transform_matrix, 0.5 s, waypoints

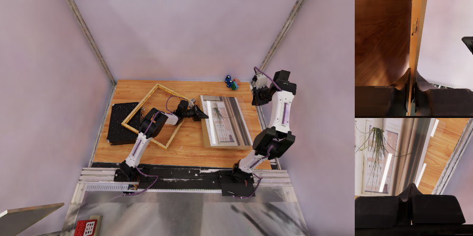R 364 -400 239, 53 20 -83, 33 -94 -1, 0. L 376 -161 61, 17 -97 -20, 7 -19 98, 6. Camera -167 14 959, 51 2 -86, 1 -100 -2
right matrix: 0.781 0.335 0.527 0.364 0.272 -0.942 0.195 -0.400 0.562 -0.010 -0.827 0.239; gripper: 0.000
left matrix: 0.983 0.071 0.170 0.376 0.181 -0.189 -0.965 -0.161 -0.037 0.979 -0.199 0.061; gripper: 0.006

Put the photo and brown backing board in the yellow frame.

right matrix: 0.777 0.349 0.523 0.365 0.284 -0.937 0.204 -0.400 0.562 -0.010 -0.827 0.239
left matrix: 0.964 0.019 0.265 0.394 0.265 -0.129 -0.955 -0.199 0.016 0.991 -0.130 0.067; gripper: 0.000
